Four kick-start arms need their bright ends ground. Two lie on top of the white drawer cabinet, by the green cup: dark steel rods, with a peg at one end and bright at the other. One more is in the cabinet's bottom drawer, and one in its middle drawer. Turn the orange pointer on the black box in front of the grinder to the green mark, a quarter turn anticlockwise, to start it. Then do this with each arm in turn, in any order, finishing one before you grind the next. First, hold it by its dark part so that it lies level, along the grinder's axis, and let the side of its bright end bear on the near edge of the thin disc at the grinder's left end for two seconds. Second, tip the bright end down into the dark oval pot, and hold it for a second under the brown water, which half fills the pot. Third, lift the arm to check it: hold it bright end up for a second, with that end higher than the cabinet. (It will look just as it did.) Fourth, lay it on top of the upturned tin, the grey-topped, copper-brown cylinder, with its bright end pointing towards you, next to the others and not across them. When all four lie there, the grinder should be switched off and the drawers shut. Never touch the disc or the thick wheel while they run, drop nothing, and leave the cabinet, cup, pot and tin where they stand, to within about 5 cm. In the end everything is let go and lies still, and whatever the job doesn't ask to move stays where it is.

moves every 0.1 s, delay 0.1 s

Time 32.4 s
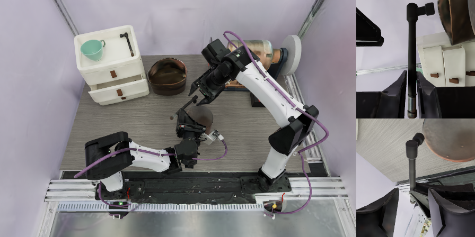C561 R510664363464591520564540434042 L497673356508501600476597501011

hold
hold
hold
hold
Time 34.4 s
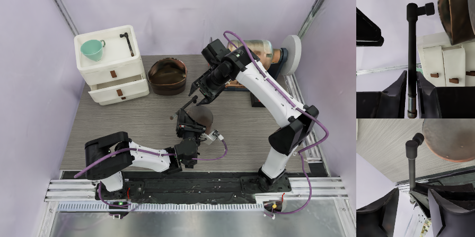C561 R510664363464591519564539434042 L497673356508501600476597501011

hold
hold
hold
hold
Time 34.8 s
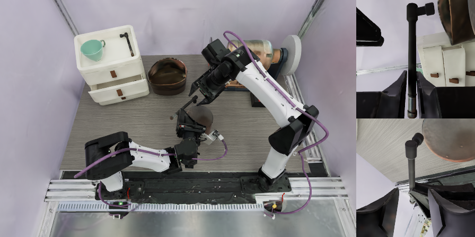C561 R510665363464591519564539434042 L497673356508501600477597501011

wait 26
R494503499500500501500
R487507498501500503500
R483510497501500503500
R480509499502500505500
R484499503504501506500
R487498505505501506500
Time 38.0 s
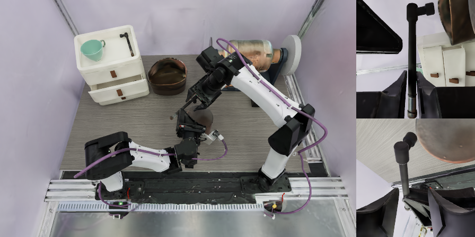C561 R506671361465592516565536433042 L497673356508501600477597501011

R488496505505501505500
R490495504504500505500
R491494504504500504500
R492496505504501504500
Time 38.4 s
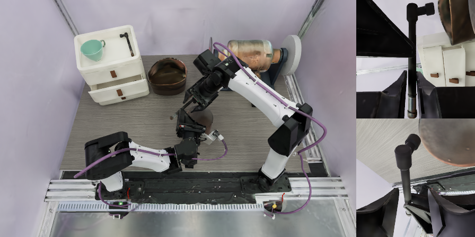C561 R504673361464592517565538434042 L497673356508501600477597501011

R493497504503501504500
R493499504503501503500
R494499504503500503500
R494498504503500503500
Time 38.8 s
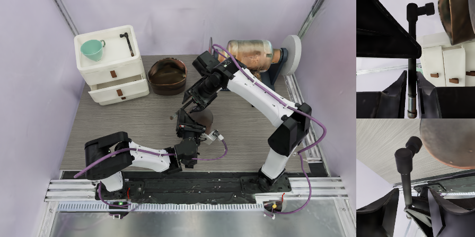C561 R503674361463592517564538433042 L497673356508501600477597501011

R495497504503500503500
R495495504503500503500
R495494504503500503500
R496494503503500503500
